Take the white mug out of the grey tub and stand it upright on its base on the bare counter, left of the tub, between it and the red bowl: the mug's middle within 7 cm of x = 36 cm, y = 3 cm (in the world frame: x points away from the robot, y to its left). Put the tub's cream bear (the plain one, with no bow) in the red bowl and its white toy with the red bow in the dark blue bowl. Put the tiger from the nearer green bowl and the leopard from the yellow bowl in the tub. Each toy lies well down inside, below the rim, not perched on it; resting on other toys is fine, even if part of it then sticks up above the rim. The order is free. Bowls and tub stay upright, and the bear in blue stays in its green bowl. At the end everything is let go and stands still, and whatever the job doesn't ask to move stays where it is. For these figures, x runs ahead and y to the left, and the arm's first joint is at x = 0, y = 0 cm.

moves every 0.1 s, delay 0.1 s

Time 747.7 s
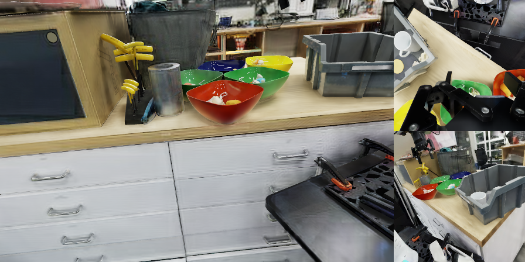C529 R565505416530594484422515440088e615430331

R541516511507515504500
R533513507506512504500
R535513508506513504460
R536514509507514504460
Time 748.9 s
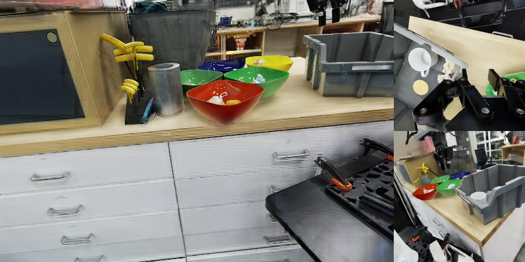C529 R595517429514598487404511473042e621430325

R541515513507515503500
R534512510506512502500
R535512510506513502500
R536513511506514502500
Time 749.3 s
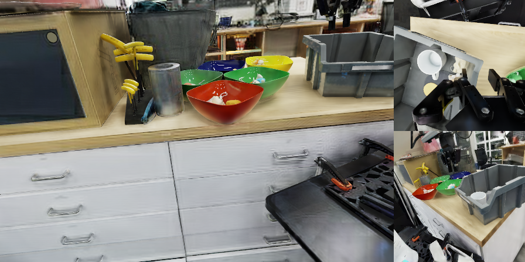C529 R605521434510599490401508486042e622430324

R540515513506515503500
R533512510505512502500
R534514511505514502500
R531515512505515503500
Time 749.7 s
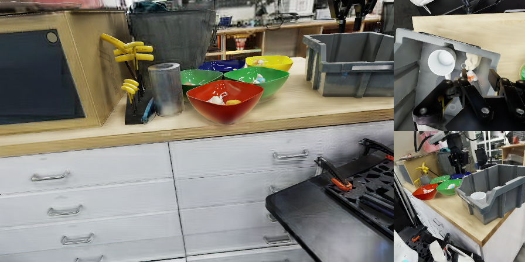C529 R616525437506600493400505498042e623430325

R530516513505516503500
R525519510504514503500
R517521507503511503500
R509520505502508502500
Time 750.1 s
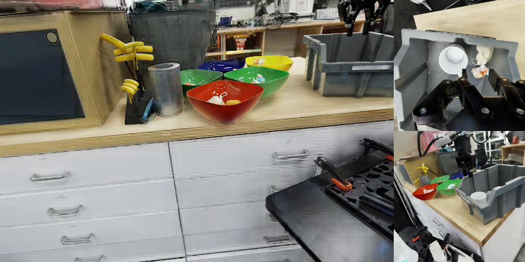C529 R625529441503600497401503511042e623430326

R505518504502506502500
R504515503502506502500
R504513502502505502500
R504512501502505502500
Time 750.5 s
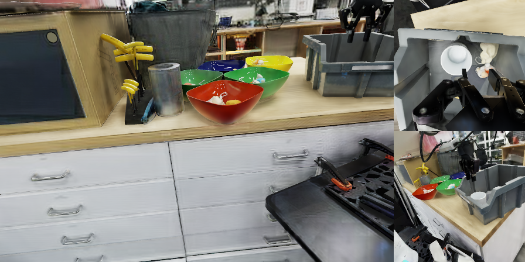C529 R627534442502600498401502515042e623430329

R504511501501505502500
R503511501501505502500
R503509502501504502500
R502507501501504502500
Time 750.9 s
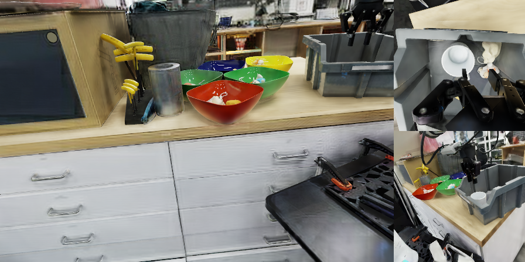C529 R628537443501600499402502517042e623430330

R501504501501503502500
R500503500501503501500
R500502500501502501500
hold
R500502500
R499502499
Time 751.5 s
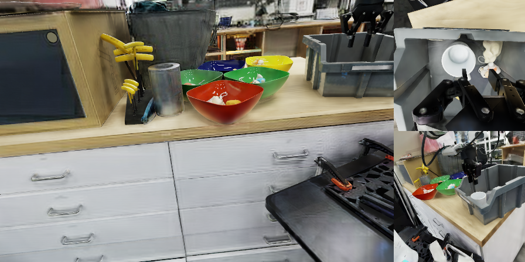C529 R629538443501600499402501518042e623430330

hold
hold
hold
hold
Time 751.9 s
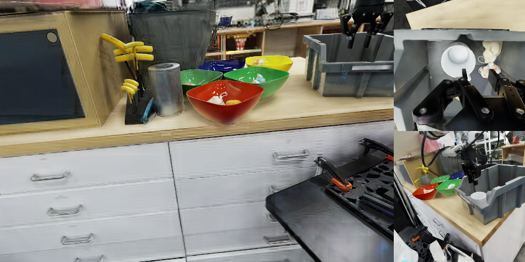C529 R629538443500600499402500520042e623430331

hold
R499513499
R498528499
R497539499
R497546499
R498548500
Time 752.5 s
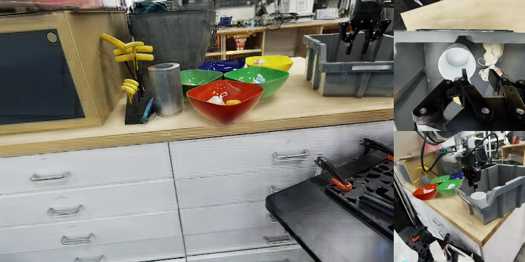C529 R628545442500600500402500520042e623430332

R499540501
R500531502
R501520503
R501513503
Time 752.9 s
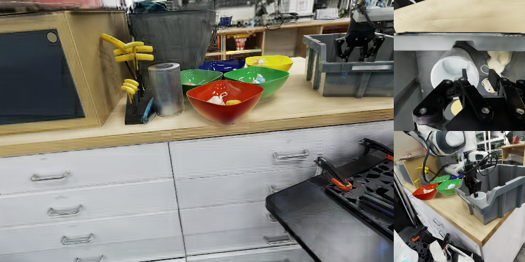C529 R627556442500600500402500520042e622430339

R502507502
R501504502
R501502501
R501502501
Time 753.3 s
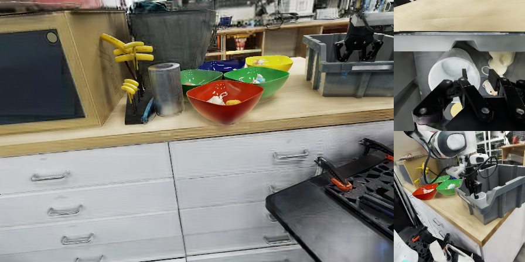C529 R627558442500600500402500521042e622430341

R501502501
R501502501
R501502501500500500460
R501502501500499500460
R501501501500499500461
R500500501500499500471
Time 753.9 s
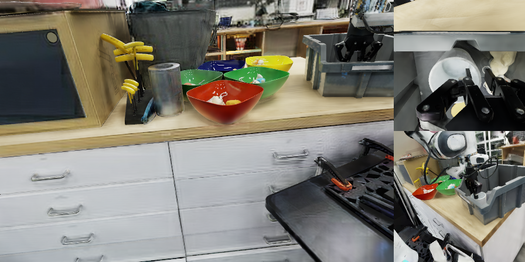C529 R627559442500600500402500521025e622430341

R500500501500499500480
R499499501500499500489
R499500500500499500493
R499500500500499500493
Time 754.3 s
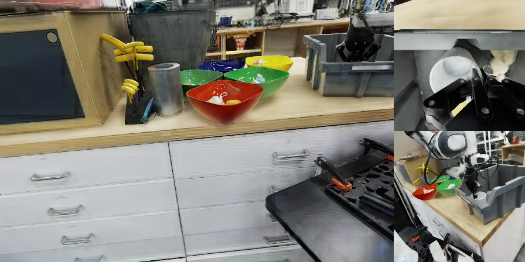C529 R628559443500600500402500521007e622430341

R499500499500500500494
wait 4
R499480499
R499460499
R499441499
R500425500
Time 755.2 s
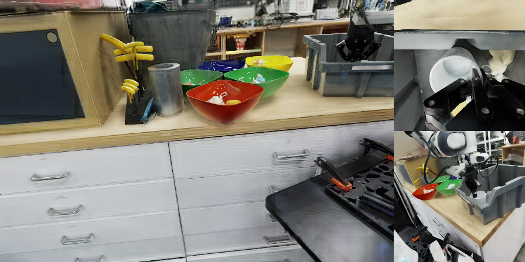C529 R627556443500600500402500520007e622430339

R502417500
R503416499
R503417498
R504419498
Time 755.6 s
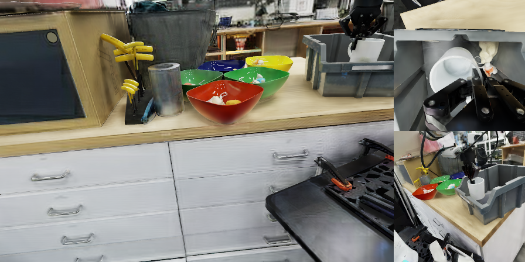C529 R626536443498600500402498519007e623430330

R504440499
R504461499499501497494
R504479499499502497494
R504488499498502497494
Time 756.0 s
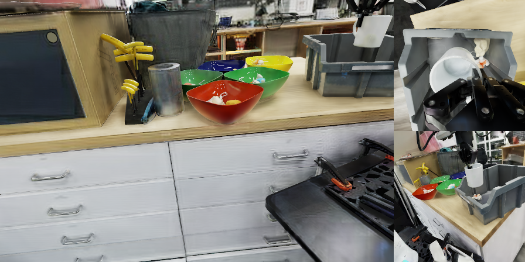C529 R626522443497600501402497519007e624430324

R504490499499502497494
R504489500499502497494
R505490501499502497494
R505492501
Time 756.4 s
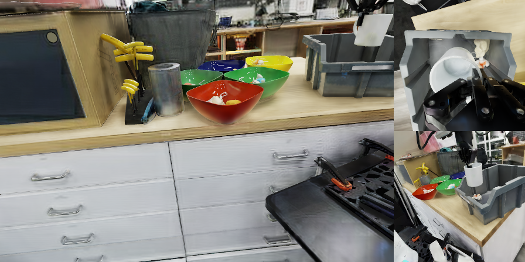C529 R626520442498600500402498519007e624430324

R504495501
R503499500
R503501500
R502502500
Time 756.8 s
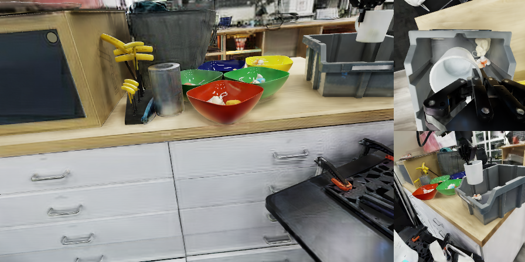C529 R627518443500600500402500520007e624430324

R502502500
hold
hold
hold
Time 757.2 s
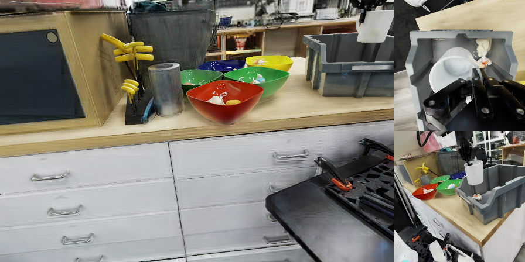C529 R628519443500600500402500521007e624430324

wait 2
R486499494
R472498488
R460498482
R462498481
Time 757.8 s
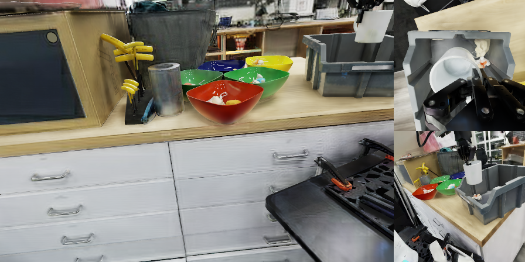C529 R624519442501600499402501520007e623430324

R459498477
R456498474501501503494
R452498471501501503494
R458498474501501503494
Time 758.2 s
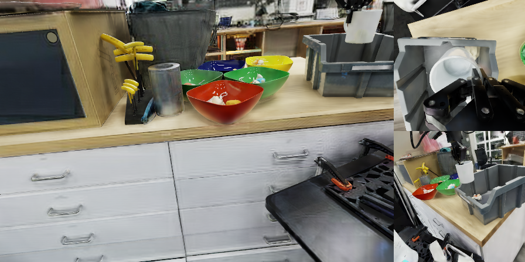C529 R614518439503600499402503519007e622431320

R457498473501501503494
R456499473501501504494
R452499472500501504494
R459499475500501504494
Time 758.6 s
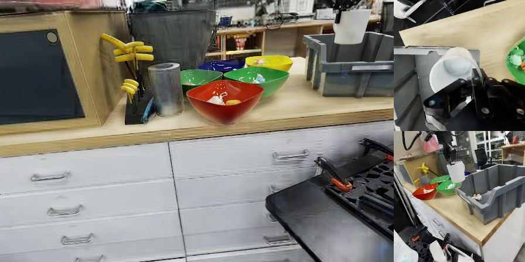C529 R602517434503600500402503519007e622431316

R459499474500501503494
R457499473500501503494
R453499471500501504494
R460500475500501504494
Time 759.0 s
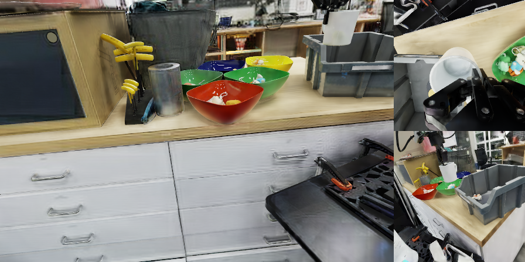C529 R591516429503600500402503519007e622432314

R461504475500502503494
R461509474500502503494
R457513473500502503494
R464512477500501504494
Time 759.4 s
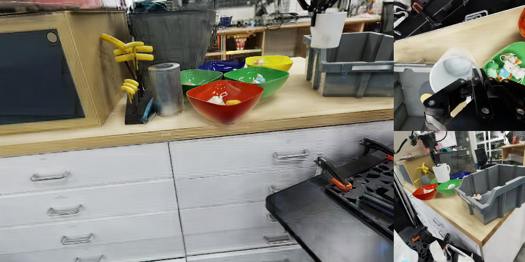C529 R580517423503600500402503519007e621432312

R469522481501501504494
R474532486501501504494
R475541487501502504494
R479536489501502504494
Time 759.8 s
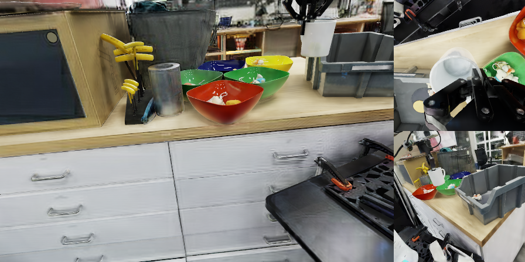C529 R572523419503600499402503519007e621432312

R484540491501502504494
R488542494501502504494
R491548495501501504494
R492541495500501504494
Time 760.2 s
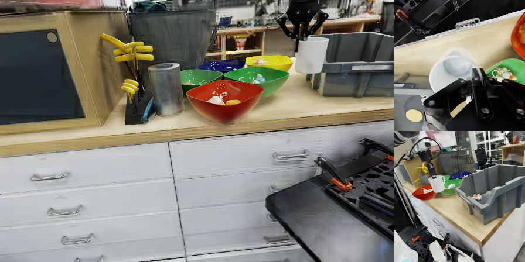C529 R569534417503600500402503519007e620431315

R492543495500502504494
R492541496501502504494
R493540496501502503494
R494536495501502503494
